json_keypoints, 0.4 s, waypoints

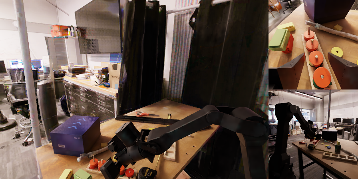R 487 130 54, 77 5 -64, 7 -100 0, 51. Camera 158 447 480, 54 -80 -25, -83 -56 -1
{"arm": {"points": [394.8, 123.9, 131.0, 484.3, 165.7, 54.2, 489.2, 94.9, 54.1]}}

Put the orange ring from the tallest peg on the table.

{"arm": {"points": [395.2, 124.1, 151.4, 484.8, 167.1, 74.8, 489.8, 93.9, 74.6]}}
